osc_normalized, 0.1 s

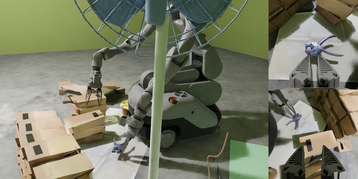R 586 -141 263, 21 28 -94, 97 -15 18, 82. L 464 188 69, 31 -18 -93, -60 -80 -5, 30. Camera 862 1410 936, -33 -88 -34, -93 36 0

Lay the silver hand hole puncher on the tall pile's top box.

[0.007, 0.118, 0.101, 0.102, 0.067, -0.023, -0.37, 0.000, 0.000, 0.000, 0.000, 0.000, 0.000, 0.73]
